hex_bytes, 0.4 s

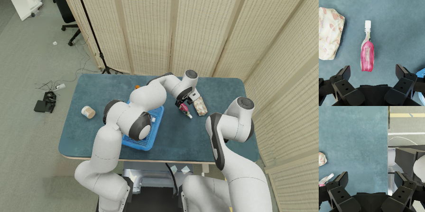R 359 959 365, 0 100 -1, -8 -1 -100, 85. L 192 1117 644, 0 100 2, -77 1 -63, 85. Camera 1255, 2 88 48, 100 -2 0

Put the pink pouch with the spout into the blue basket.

80080080080080080000481F7C88667FE80380B000
